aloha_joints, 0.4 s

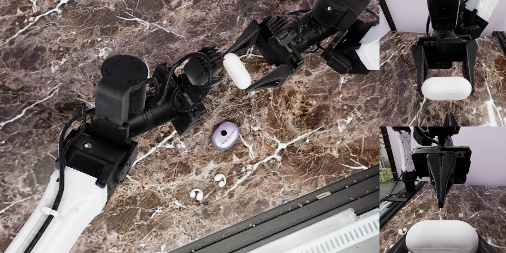R joints 32 112 52 59 -72 1, 299 -62 179, -16 99 0, 99 16 -2, 68. L joints -43 99 68 2 34 16, 289 -7 203, 14 -91 -39, -99 -16 2, 0. Camera 135 98 757, 18 -7 -98, -37 -93 0
[-0.755, 1.721, 1.188, 0.036, 0.600, 0.280, 0.00, 0.561, 1.951, 0.912, 1.026, -1.257, 0.009, 0.72]

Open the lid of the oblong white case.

[-0.760, 1.731, 1.210, 0.058, 0.598, 0.267, 0.00, 0.561, 1.951, 0.912, 1.026, -1.257, 0.009, 0.29]
